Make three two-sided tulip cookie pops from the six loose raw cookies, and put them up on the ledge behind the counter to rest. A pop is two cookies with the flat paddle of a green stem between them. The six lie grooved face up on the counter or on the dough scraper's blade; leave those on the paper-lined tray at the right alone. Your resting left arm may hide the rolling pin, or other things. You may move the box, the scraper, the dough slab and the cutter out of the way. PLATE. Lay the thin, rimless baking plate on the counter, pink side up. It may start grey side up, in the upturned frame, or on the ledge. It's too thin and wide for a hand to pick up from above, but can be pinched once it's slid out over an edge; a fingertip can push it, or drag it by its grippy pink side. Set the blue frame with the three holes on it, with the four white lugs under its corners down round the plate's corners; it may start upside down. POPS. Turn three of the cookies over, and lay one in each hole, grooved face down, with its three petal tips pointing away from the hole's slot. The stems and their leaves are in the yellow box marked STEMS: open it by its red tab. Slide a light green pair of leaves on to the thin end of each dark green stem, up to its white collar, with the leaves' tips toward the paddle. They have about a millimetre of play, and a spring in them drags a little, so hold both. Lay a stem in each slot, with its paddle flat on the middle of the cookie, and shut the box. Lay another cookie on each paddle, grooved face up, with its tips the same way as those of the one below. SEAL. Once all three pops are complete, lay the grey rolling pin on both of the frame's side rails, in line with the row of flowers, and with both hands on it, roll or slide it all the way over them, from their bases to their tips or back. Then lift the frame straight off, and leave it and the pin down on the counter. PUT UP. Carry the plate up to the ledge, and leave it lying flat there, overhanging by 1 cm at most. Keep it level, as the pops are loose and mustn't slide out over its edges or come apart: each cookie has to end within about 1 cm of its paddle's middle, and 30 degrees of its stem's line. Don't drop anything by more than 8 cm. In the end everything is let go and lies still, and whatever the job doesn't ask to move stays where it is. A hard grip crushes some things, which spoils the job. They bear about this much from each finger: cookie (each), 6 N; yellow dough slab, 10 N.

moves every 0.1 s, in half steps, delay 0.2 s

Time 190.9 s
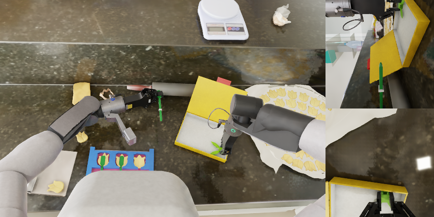C555 R574707352500600499480499402014e616606295 L522688397593500536500600500002e427662308

R475454507502516500490
R459470504502526500490
R449482505502534500490
R444490500500536500490
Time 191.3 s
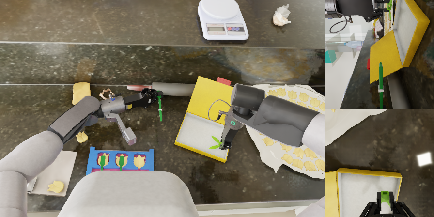C555 R571697353500600500471500404014e615604295 L522688397593500536500600500002e427662308

R444492500500536500490e467478529
R444494500500536502490e447442528
R453488505500542496490e435426525
R451484507503546494490e437440525
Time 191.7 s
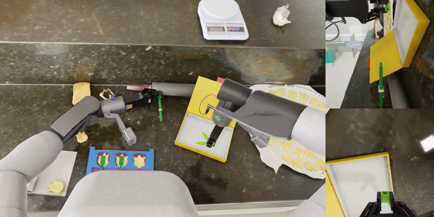C555 R560695353498600499448498415014e611603300 L522688397593500536500600500002e427662308

R447484508503548494490e431442523
R443486506500550496490e423440522
R443486506500550496490e417440519
R445484506501550494490e418444515
